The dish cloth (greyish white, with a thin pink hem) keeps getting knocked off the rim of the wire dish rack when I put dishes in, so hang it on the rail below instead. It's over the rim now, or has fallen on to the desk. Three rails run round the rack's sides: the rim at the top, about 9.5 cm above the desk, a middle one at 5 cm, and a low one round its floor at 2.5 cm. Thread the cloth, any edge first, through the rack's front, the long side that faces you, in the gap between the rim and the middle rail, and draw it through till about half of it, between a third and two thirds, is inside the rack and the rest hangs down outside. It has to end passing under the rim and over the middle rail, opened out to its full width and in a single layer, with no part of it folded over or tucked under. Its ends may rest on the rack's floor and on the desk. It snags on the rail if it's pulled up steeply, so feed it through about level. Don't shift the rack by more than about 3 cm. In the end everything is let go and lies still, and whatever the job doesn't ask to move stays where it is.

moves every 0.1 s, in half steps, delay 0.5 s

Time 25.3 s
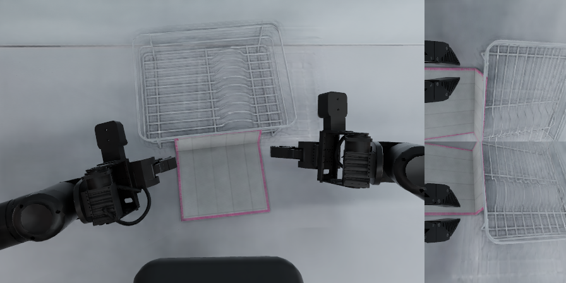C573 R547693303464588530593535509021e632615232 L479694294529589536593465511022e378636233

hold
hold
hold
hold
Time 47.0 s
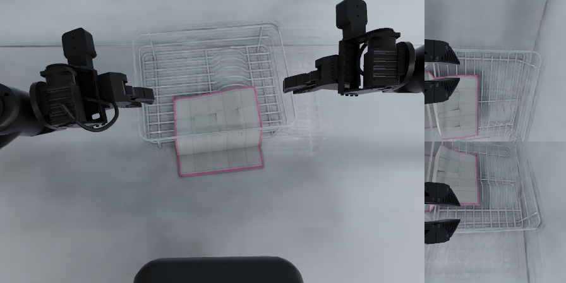C573 R553674337465590524594534509023e618621258 L466674328529590532593466511024e382625250

hold
hold
hold
hold
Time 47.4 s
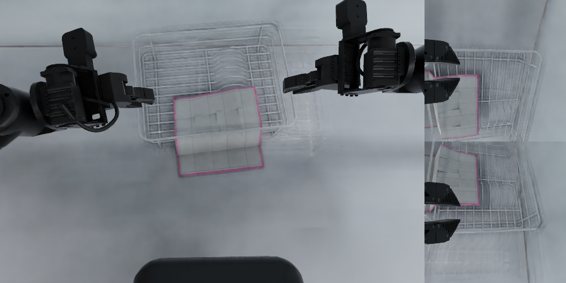C573 R552674337464590524593534509023e618621258 L467674328530590532593466511024e382625249

hold
hold
hold
hold
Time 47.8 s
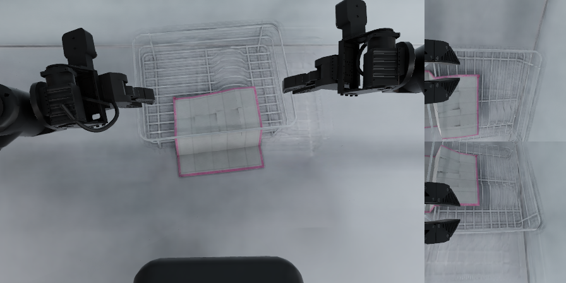C573 R552674337464590524593535509023e618621258 L467674328530590532593465511024e382626249

hold
hold
hold
hold
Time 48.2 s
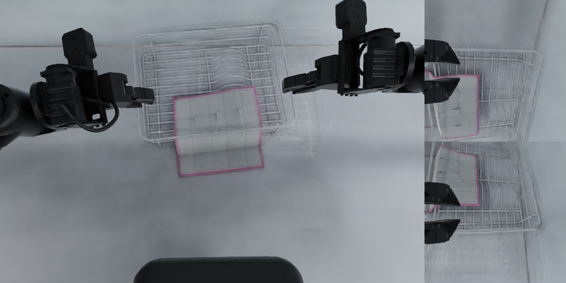C573 R552674337464590524593535509023e618621259 L467674328530590532593465511024e382626249

done
